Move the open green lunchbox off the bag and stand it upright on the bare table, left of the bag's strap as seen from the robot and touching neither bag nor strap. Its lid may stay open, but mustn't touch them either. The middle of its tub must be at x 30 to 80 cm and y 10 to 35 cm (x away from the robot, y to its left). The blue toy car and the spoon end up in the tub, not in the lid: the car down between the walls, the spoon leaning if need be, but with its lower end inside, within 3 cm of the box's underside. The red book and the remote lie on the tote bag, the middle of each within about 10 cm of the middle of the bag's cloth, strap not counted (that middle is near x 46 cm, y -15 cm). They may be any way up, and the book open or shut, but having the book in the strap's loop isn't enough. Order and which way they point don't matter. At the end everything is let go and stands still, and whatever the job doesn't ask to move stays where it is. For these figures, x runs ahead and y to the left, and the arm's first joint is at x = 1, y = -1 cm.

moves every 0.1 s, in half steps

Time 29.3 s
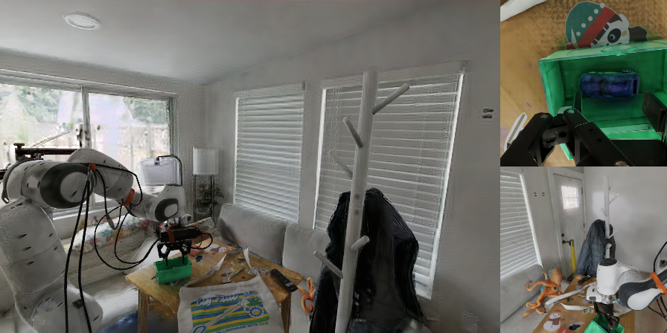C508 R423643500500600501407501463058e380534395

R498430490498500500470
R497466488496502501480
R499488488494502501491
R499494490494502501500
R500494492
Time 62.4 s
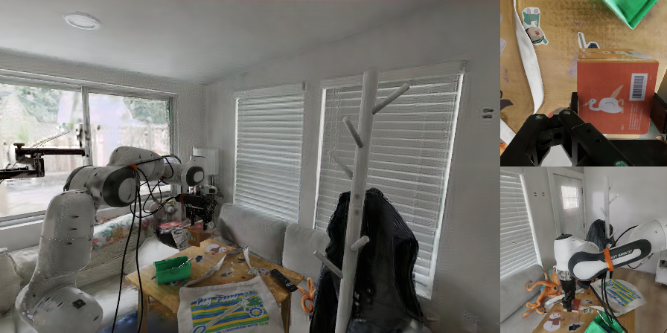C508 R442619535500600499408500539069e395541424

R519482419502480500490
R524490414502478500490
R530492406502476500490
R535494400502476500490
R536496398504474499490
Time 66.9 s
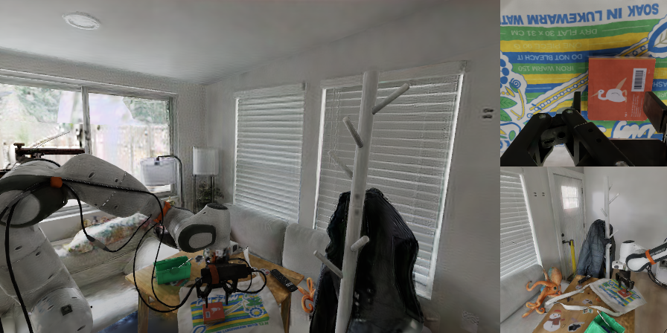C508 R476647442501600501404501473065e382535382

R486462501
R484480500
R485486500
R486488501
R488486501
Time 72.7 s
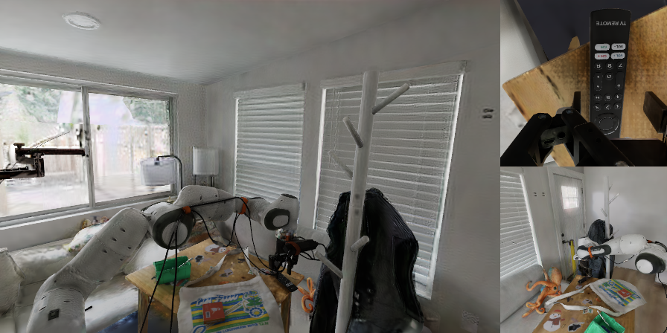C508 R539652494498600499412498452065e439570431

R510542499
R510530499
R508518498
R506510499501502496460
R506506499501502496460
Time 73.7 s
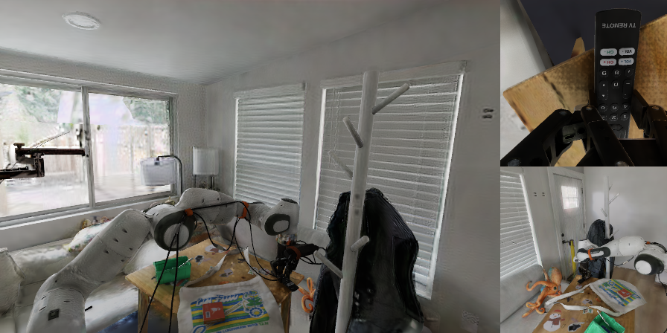C508 R541656495500600500412500452038e439572431

R497504495500502500462
R497486495
R495468495
R495434495
R491402498
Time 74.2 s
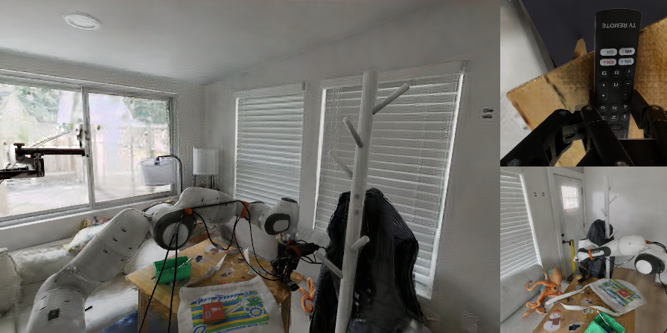C508 R541654494501600501412501452038e439571431

R489408499
R490428501
R492458500
R492478500
R494484501
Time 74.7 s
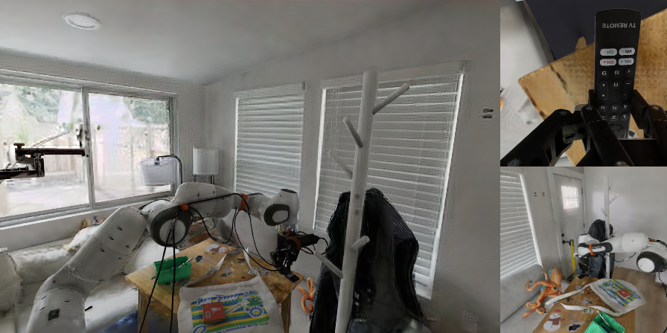C508 R541646494501600501412502452038e437568429

R494484501
R497484503
R501488504
R503494505
R503502505
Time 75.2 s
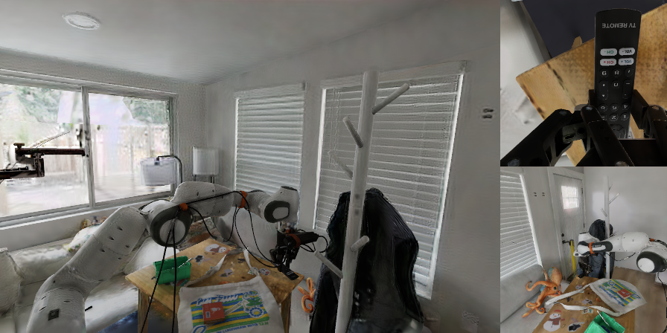C508 R539643493500600500412500453038e437568430

R503506503
R503508503
R502506501
hold
hold
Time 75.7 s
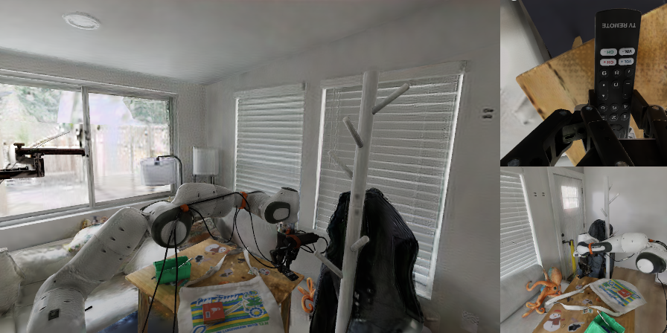C508 R540644494499600500412500453038e438569430

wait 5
R483498484
R465498468
R444498448
R425494432
R412492421
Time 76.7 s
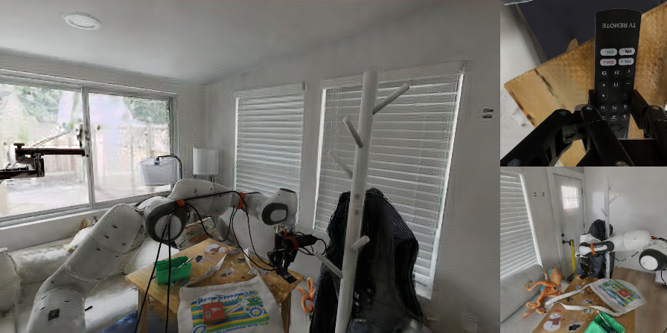C508 R536644490499600500411499454038e434563427

R400490416
R396492413
R394494413
R396496413500494498490
R396498413501492498490
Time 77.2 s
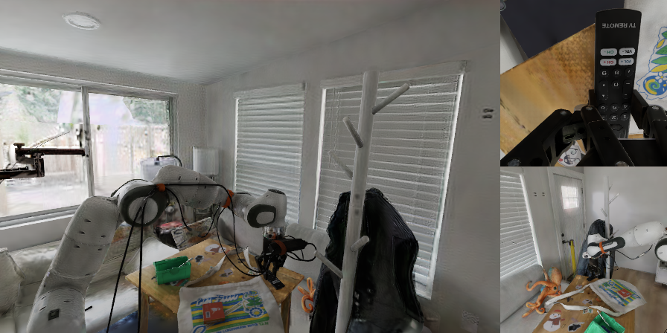C508 R522643477498600500410498456038e422549419

R400498414501492496490
R400498414501492496490
R399498412500492494490
R402498413500492494490
R406506414500492494490
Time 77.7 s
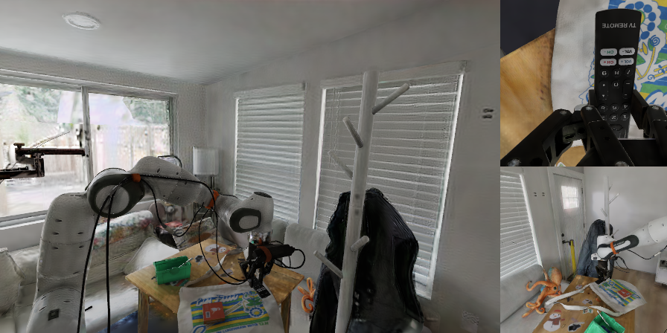C508 R508643465497600500410497456038e410541410

R409516418500492494490
R428542436500492494490
R447564452500492494490
R465568470499492494490
R478562479499492494490
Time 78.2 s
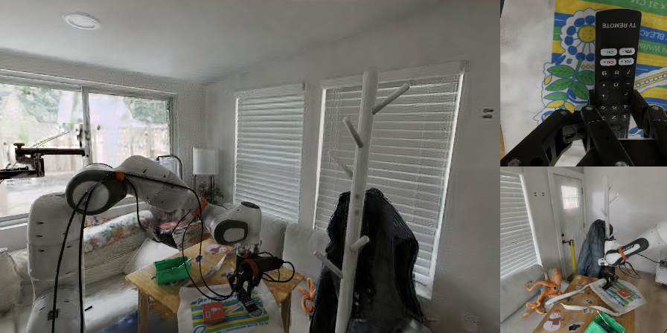C508 R499650457497600500410497456038e402537405

R488540486499492494490
R495522489499492494490
R498510492499492494520
R500506492500492494520
R500506492499492494520
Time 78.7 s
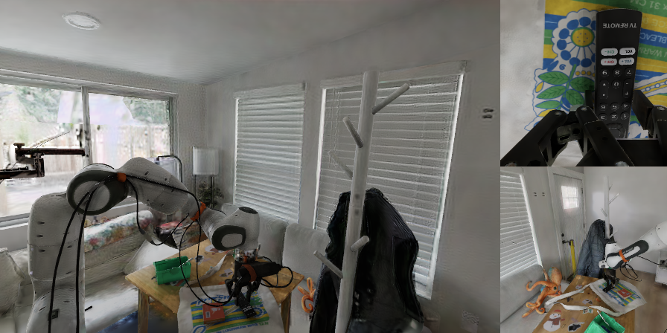C508 R498655456498600500410498456050e403538405

R498506492499492494513
R496488491499492496500
R494466493500494498500
R495428495
R493398496
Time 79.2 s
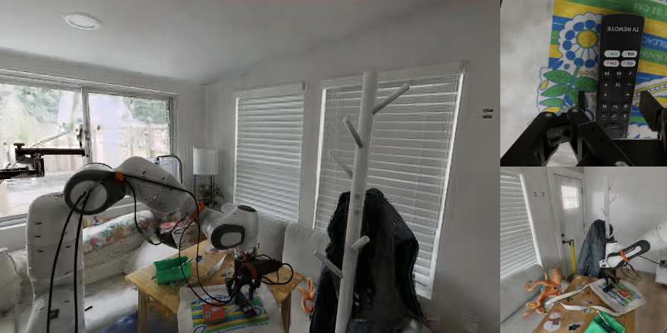C508 R499651455500600500412500453058e401537404

R491372496500498500517
R491358496499500502517
R491356496499500502527
R491358496499500502517
R493400496497502503514
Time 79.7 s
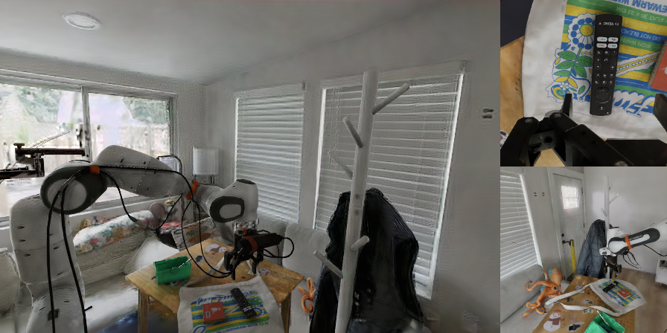C508 R498630455501600501412502452081e394535399

R493442498497502503507
R493478498495502505500
R493496498495502505500
R494498500495502505500
R496498499497502505500
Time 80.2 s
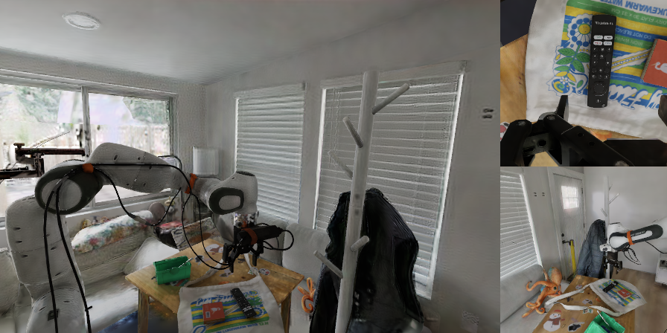C508 R497623455501600501412501452088e392535398

hold
R502496501
R505498503
R503500503
hold
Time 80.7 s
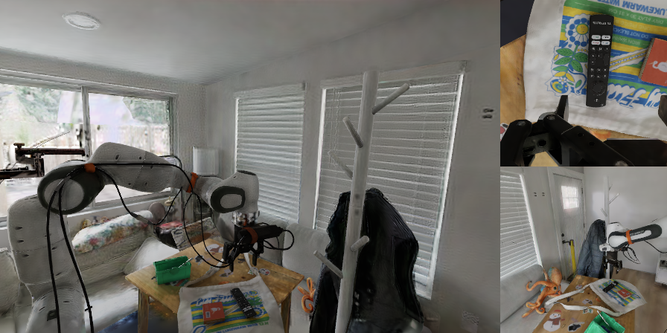C508 R497622455500600500412500453088e393535398

hold
hold
hold
hold
hold
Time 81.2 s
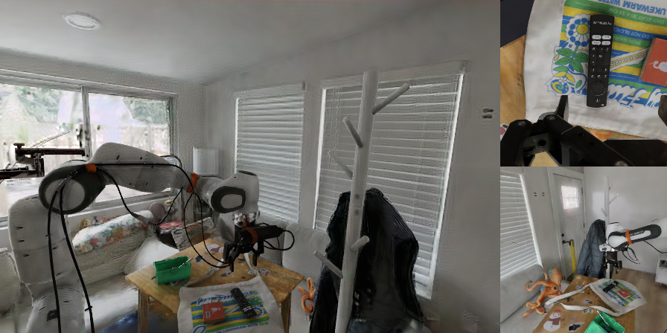C508 R498623455500600500412500453088e393535398

hold
hold
hold
hold
hold
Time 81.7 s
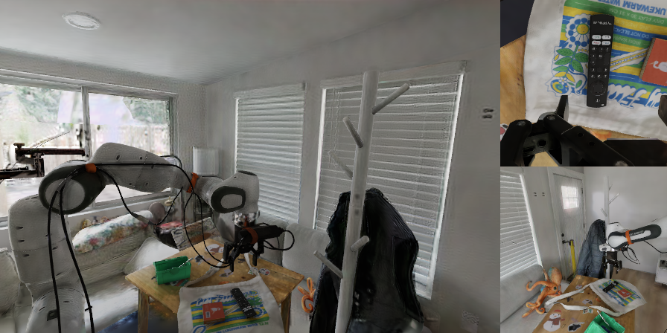C508 R498623455500600500412500453088e393535398

hold
hold
hold
hold
hold
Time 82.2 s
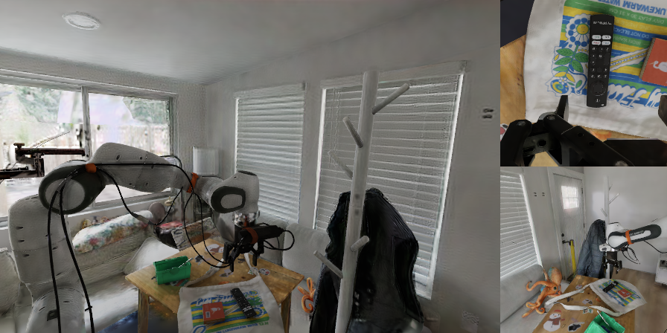C508 R498623455500600500412500453088e393535398

done
